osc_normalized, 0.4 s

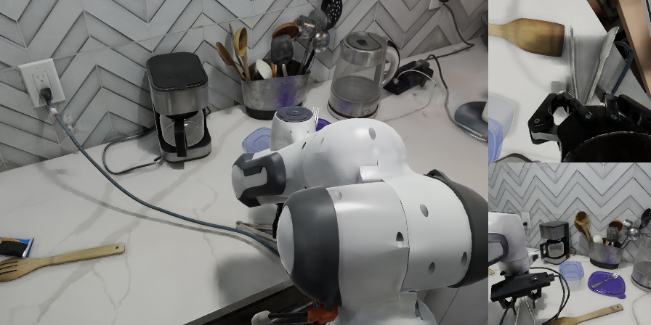R 418 -93 25, 0 -1 -100, -82 58 0, 61. Camera -231 202 896, 70 -21 -68, -29 -96 0

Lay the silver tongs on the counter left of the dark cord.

[-0.004, -0.001, 0.000, 0.000, 0.000, 0.000, -0.41]
